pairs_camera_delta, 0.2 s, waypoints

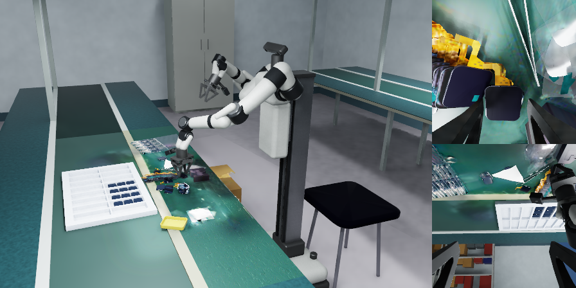R -64 -242 2088, -52 85 10, 34 31 -89, 89. L -166 144 1970, 0 94 35, 69 -25 67, 43. Camera 829, 0 -94 -34

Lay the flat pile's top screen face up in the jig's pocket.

L: position x=+0 y=+2 z=+0 rotation rx=-0.2 ry=-0.1 rz=+0.3 grip=+1
